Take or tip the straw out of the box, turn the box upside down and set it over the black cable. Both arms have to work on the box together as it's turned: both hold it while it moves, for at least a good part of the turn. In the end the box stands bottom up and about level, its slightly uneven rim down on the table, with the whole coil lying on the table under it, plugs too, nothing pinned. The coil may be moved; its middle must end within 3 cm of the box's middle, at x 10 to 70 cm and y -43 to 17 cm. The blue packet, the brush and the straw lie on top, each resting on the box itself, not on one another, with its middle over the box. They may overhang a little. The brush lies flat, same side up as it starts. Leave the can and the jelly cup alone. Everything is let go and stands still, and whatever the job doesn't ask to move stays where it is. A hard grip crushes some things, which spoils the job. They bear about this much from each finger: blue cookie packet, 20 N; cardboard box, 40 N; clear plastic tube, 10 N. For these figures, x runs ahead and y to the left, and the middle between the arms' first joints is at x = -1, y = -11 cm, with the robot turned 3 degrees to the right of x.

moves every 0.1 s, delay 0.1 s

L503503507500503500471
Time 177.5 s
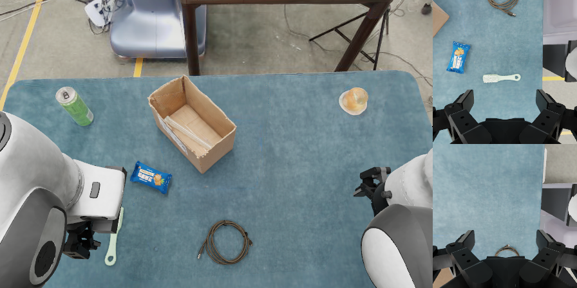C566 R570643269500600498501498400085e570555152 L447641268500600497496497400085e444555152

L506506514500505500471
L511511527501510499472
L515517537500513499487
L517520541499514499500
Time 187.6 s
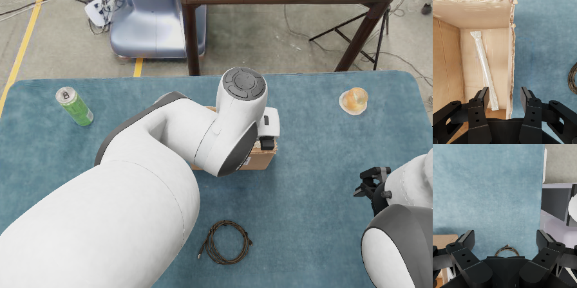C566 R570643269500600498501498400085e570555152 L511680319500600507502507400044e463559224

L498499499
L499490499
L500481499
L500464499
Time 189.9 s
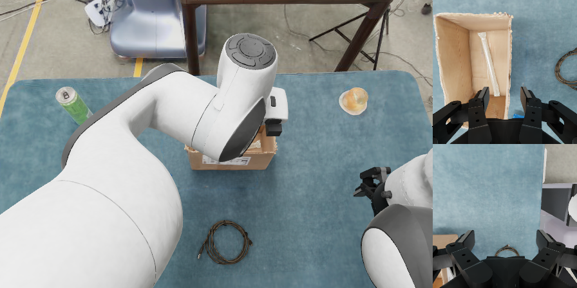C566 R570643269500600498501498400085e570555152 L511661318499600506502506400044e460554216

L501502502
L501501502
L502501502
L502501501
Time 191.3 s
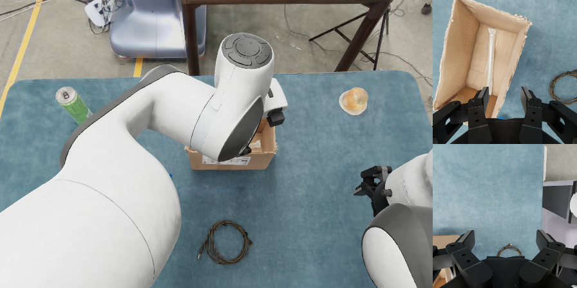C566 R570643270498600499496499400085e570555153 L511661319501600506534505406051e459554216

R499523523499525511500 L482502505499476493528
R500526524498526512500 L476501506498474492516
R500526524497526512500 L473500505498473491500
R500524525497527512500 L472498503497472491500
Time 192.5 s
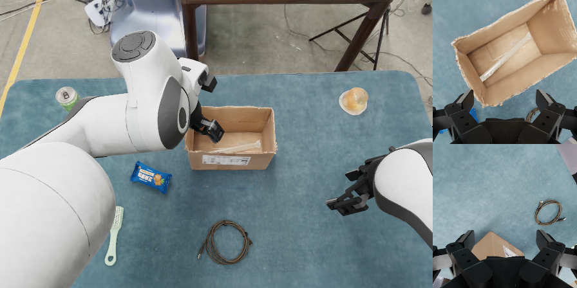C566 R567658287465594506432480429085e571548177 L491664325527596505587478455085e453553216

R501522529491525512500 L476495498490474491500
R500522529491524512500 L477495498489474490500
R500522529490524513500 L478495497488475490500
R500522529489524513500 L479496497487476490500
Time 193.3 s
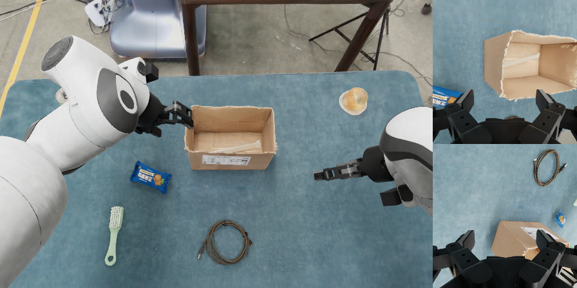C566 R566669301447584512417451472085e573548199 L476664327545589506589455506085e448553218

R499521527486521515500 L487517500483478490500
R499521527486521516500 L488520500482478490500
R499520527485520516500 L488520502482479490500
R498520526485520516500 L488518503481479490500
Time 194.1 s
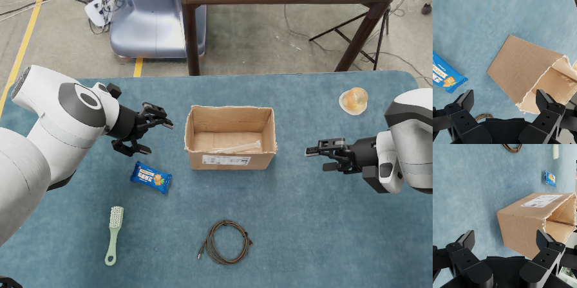C566 R563679313430570515433429521085e576555221 L466675325561579505564448556085e445557226

R489520524483517517500 L495517510479481489500
R489520524482517517500 L502518511479482489500
R488520524482516517500 L507519512478483490500
R487520525482515517500 L512520512478483490500
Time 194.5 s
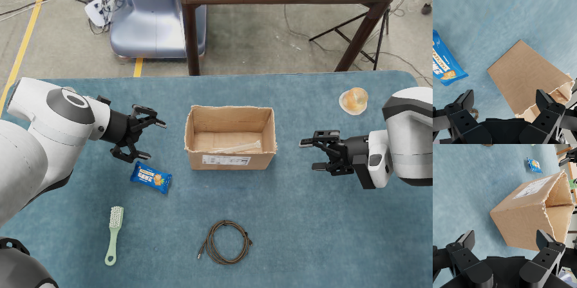C566 R559684318423562516449426544085e577560230 L463681326568573505545453576085e444561232

R487520525482515518500 L515520512477484490500
R487520525481515518500 L516520512477484490500
R488520525481514518500 L516519512476485490500
R488519524481513518500 L516518513477486490500
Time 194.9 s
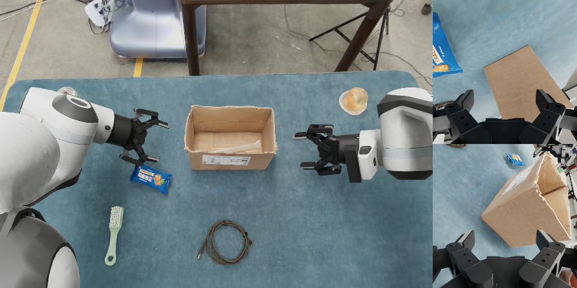C566 R555689323417553517468429563085e578566238 L466688328575566504525466591085e443566239

R489518523483512516500 L515516512478487490500
R492515520486509514500 L513513511482490492500
R493512517488508512500 L511510510484492493500
R494509516490507511500 L510507509486494494500
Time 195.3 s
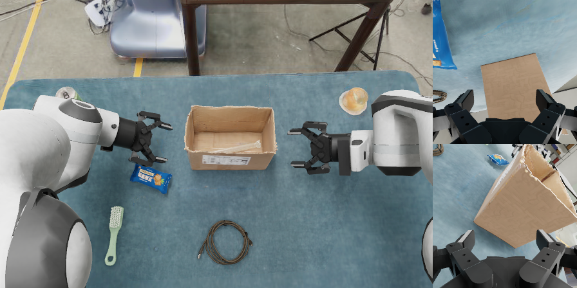C566 R552694328413545518484438577085e579572245 L469693330580560503510481598085e443572245

R495507514491506510500 L510505509487495494500
R495506513491506509500 L510505508488495494500
R496505512493505508500 L509504508490497495500
R496506512493505508500 L509504507490497495500
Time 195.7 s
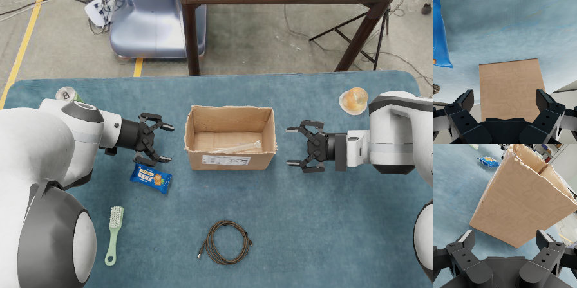C566 R550696330411541518492444583085e580576248 L471696331582557503503490599085e442575248

R495506512493505509500 L509504507489497495500
R497505510494504507500 L508502507491498496500
R498504508496503506500 L507500506493499497500
R499502507498502505500 L506499505495500498500
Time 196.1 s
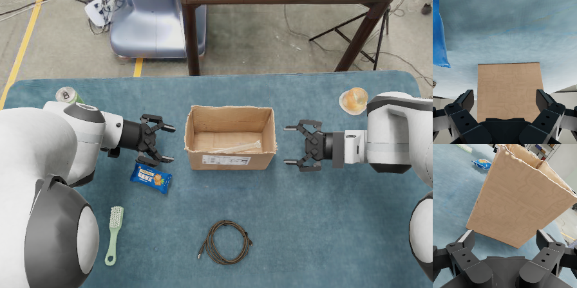C566 R549697332410538519496449586085e581578250 L472698331584554502499496600085e442577250

R499501507499502504500 L505497505496500498500
R500500506499502504500 L505497504496501498500
R499500506499502504500 L505497504496501498500
R500501505499501503500 L504498504497501499500
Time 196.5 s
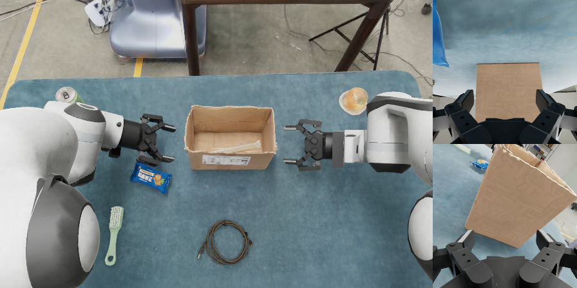C566 R549697332409537519498449586085e581579251 L472697332584554502499498600085e442577250

R500502503 L502500502
R500502502
L500502498
L500501498
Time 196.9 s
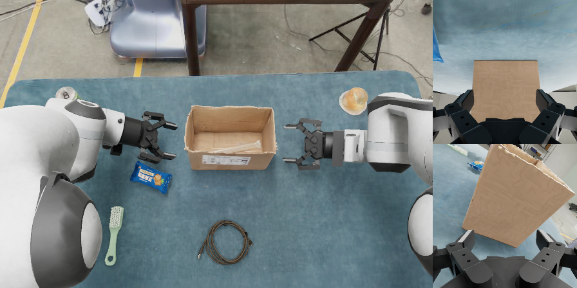C566 R549697333408535520500450587085e582581251 L473697333585552501499500600085e442579251

L499500498
L499500498
L499500498
L499500498
L500499498
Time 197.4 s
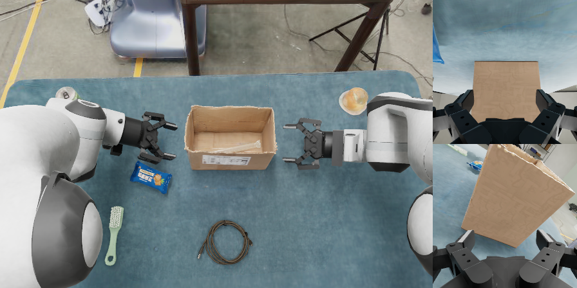C566 R549698334408535520500450587085e582581252 L473697333585553501499500600085e442579251

hold
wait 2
R495499499 L505499499
R491499499 L509499500
R482499499500501500500 L517499500
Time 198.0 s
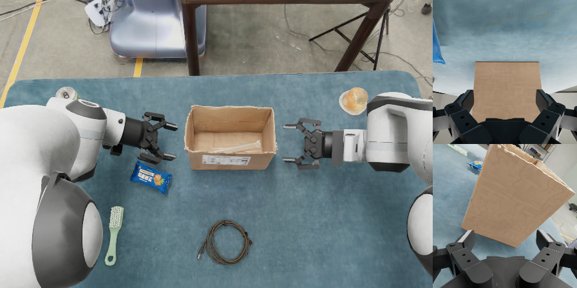C566 R548697334408535519499450587085e582581252 L473698333585553500500500600085e442579251

R475499499 L523499501500501500500
R474501498 L525499502
R476502497500502497500 L523499504
R481502496500502497500 L519500504
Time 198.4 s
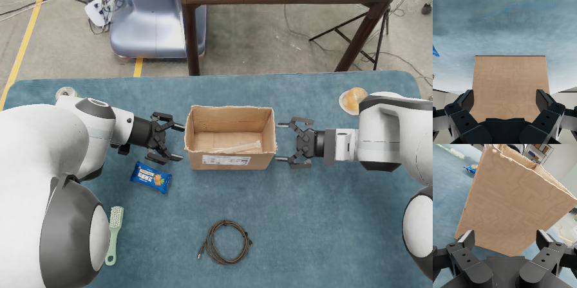C566 R542697334407532520501450587085e581581252 L480697332585552497503501600085e444579251

R484501496500502497500 L515501505501497501500
R490500495500501497500 L510501504501497500500
R491500495 L511500503501497499500
R491500495 L510500503501497499500
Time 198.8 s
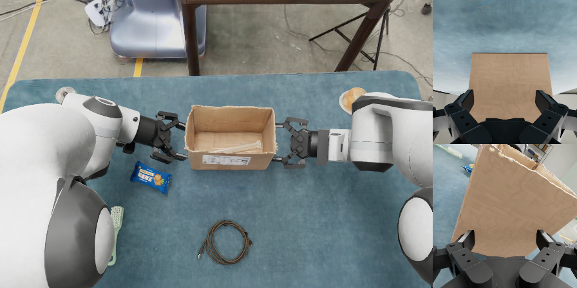C566 R539697334408533520501451587085e579580252 L482697333584554496503502600085e445579251

R491500495 L510500503501497499500
R491500495 L510499503501497499500
R491500495 L510499503501497499500
R491497495 L510496503501497499500
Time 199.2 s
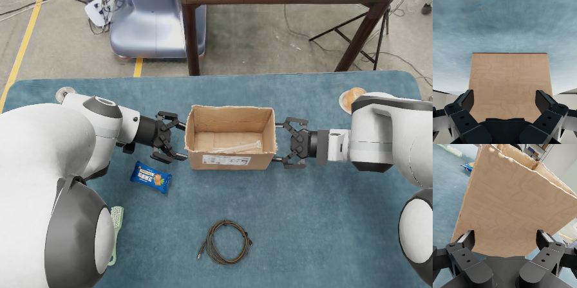C566 R539697334409535521502451587085e579580251 L482697333584554497503502600085e445579251

R491493495 L510493502501497499500
R491487496 L510486502
R491482496 L510479501
R491481496 L511476500
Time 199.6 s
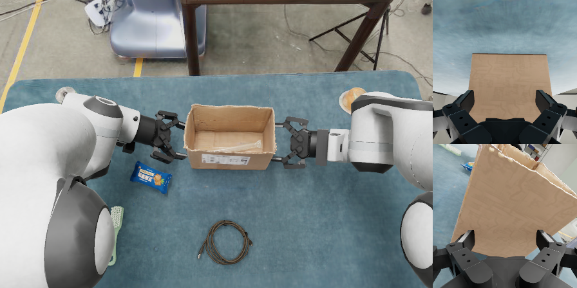C566 R539696334409536522502450587085e578578250 L482697333584554497502501600085e445579251

R491482496 L511476498
R491487495 L511481496
R491493494 L510485495
R491498493 L510489494
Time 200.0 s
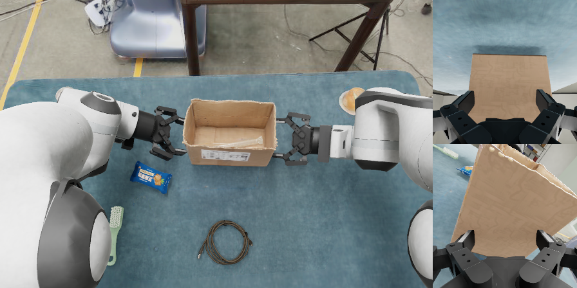C566 R539691335409535523502449586085e578575248 L482693335584554499501500600085e445577250

R491500493 L510491494
R491501494 L510492494
R491500494 L510491495
R491500495 L510491495
R491500495 L510491495
R491500495 L510491495
R491500495 L510491495
R491500495 L510491495
R491500495 L510491495
R491500495 L510491495
R491500495 L510491495
R491499495502497501500 L510489495502499498500
R491497495504497501500 L511488496504499497500
R493494495510496502500 L512485495510500495500
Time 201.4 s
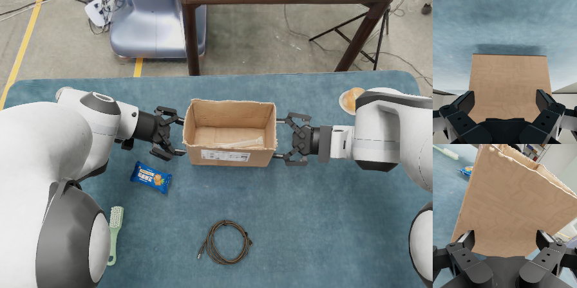C566 R539691334409536523502450586085e578575247 L482693334584554499501500600085e445576249

R494491494515495503500 L514483495516500494500
R498489491521494504500 L518481491522500492500
R501486488525493505500 L521479488525500490500
R506486484527492506500 L526478483527501489500
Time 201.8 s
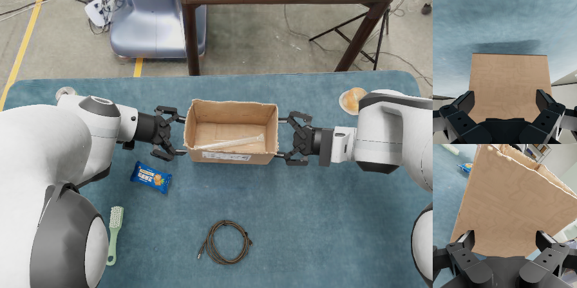C566 R540689335409532526501438578085e579574247 L483692335586551506502486599085e445575248

R509486482528492506500 L528478481528501490500
R512489481529492506500 L531480478529501490500
R514491480529491506500 L533482476529502491500
R517495478529491505500 L536484473529502491500
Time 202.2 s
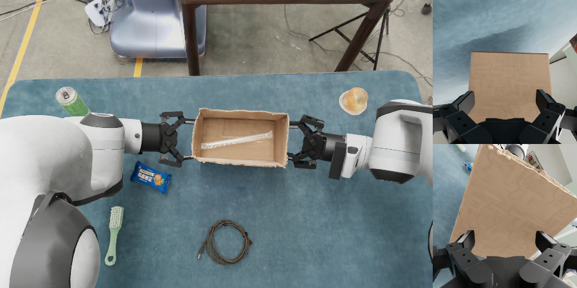C566 R546686331407521529499419558085e584575246 L489689332590541517501460592085e445572245

R519498476528489505500 L538486470529503492500
R522501473527488504500 L541486467530504492500
R525502472527488504500 L543485465530505492500
R527502472527487503500 L545484463531506492500
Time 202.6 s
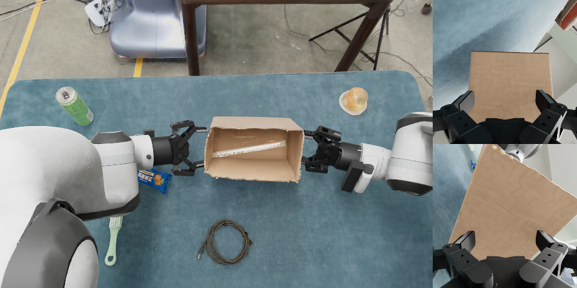C566 R554684325405511529499405533085e590576246 L498688326592531525500437578085e446570244

R528503472527487503500 L546483463531506493500
R529503472527487503500 L546483463531506493500
R529503472527487503500 L546484464531506494500
R530504471527486502500 L546484465531506494500
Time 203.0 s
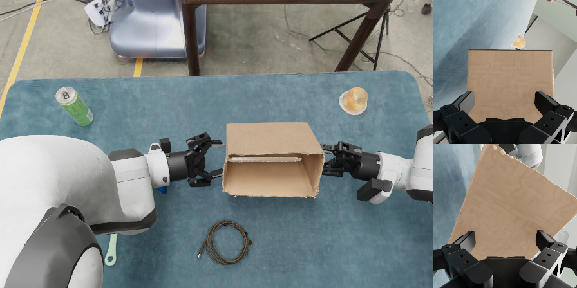C566 R564682318403503524498400505085e597579246 L510687317594519527500418557085e447570243

R531505470527486501500 L546486466531505495500
R531505470527487501500 L546488467531506495500
R531506469527487501500 L546489468530506496500
R530506469527487500500 L544491470530506496500
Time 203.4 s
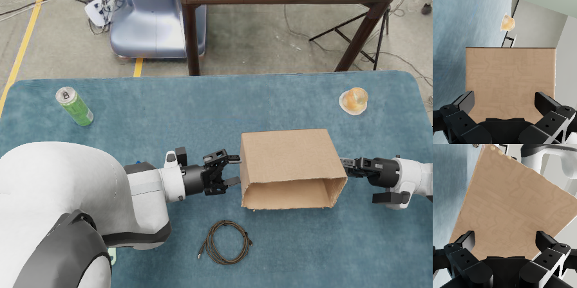C566 R575681311401499516497403477085e603583245 L521685308596510525502405531085e450570243

R529506469528487500500 L543492473530505496500
R527506470528487500500 L541492475530505496500
R524506472526488500500 L537493478529505497500
R517506477519490501500 L528494484522503497500
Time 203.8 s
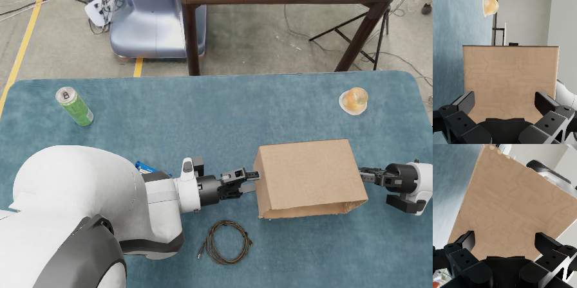C566 R584681304400498508497413450085e608586244 L532684300598503519503400504085e453571244

R515505479517490501500 L524495488521503498500
R514505479517490501500 L520495491521502498500
R515505479516491501500 L518496493521502498500
R513505483511493501500 L514497497515501498500
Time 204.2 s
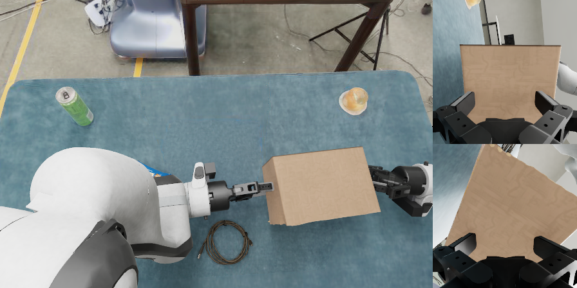C566 R588681301400500502498425434085e610587244 L538683295599501514503401485085e455572244

R512505484511493501500 L513497497516501498500
R512506484512493501500 L513498498517502498500
R512505483514493501500 L513498497519502498500
R512505484512493501500 L513498498517502498500
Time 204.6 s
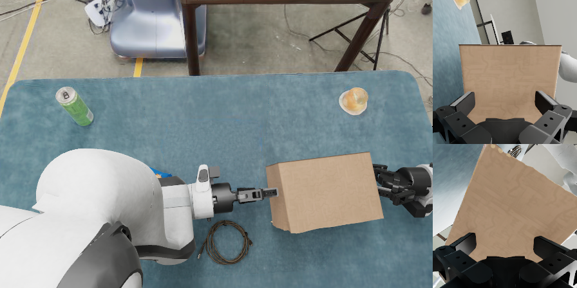C566 R590681299400502500499434425085e611587243 L540683293599500513504404472085e456572244

R511505485515493500500 L513498498520504499500
R511505485520493499500 L512499498524505500500
R509505486523493498500 L510499499528507501500
R507505487525493497500 L508500499530508502500
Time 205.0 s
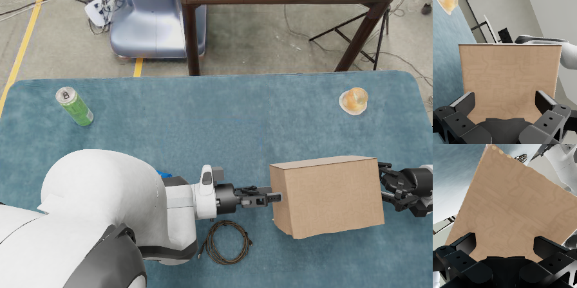C566 R592681297400504497501449414085e612587243 L542682292599500510505410456085e457572244

R506505489523494496500 L506501500529507503500
R505503490522494496500 L505502500527507503500
R504502489516495497500 L505503499522506503500
R504501488512496497500 L504502499518505503500
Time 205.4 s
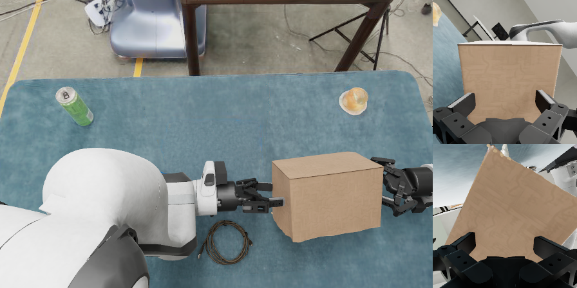C566 R593682297400507496502471404085e612586242 L543682292600501505505424436085e458572244

R504502488507496498500 L504502500513504502500
R503502487503497499500 L504501500509503502500
R503503486501497499500 L503501500507503501500
R502503486500497499500 L503501500506503501500
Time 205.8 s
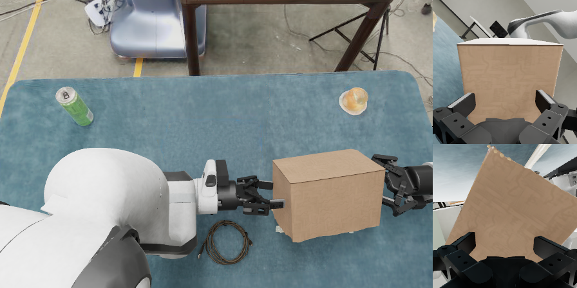C566 R593682298401509495503479402085e612585241 L543682292600502504505429430085e459572244

R502503486500497499500 L503500500506503501500
R502502488 L503500500505502501500
R501500492 L502500501503501501500
R500499496
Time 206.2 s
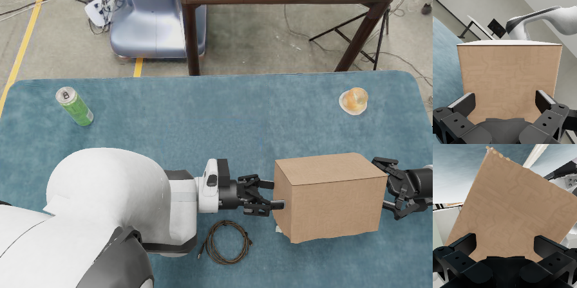C566 R594683295401510493504479402085e613585241 L544682292600503502504432427085e459572243

hold
hold
hold
hold
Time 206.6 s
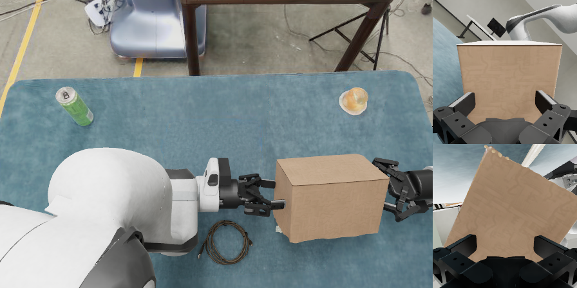C566 R594682294401510493505479402085e613585240 L544682292600504502504433426085e459572243

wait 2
R493497498501500499500 L492496498501501501500
R486493497503500498500 L485493496503502502500
R473490493506500496500 L472488493506503503500
R463487490509500494500 L460483491509504505500
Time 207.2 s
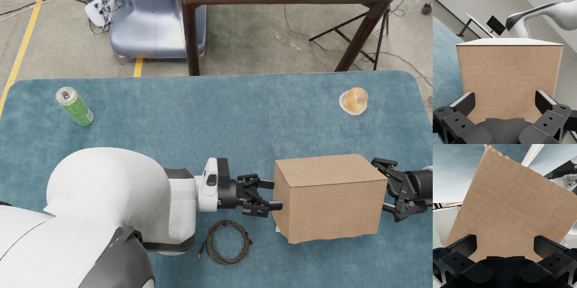C566 R592682294401510493505481402085e612583239 L543683291600505500503434425085e459571243

R457485489510500493500 L455479489510504505500
R453486488511501492500 L450478486510504505500
R452488488512502492500 L449480484511504505500
R452490490513504493500 L449483481511504506500
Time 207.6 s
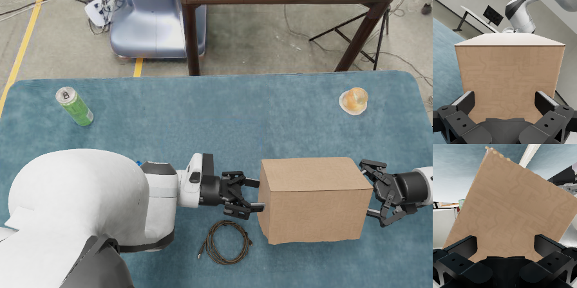C566 R581679289402517491507490401085e605573235 L531680290599513494503442418085e455567239

R464492495510505495500 L462486483508502504500
R464494496510506495500 L463489482508502504500
R463497496511506495500 L462493481509503505500
R457498496512506494500 L456495480511504506500
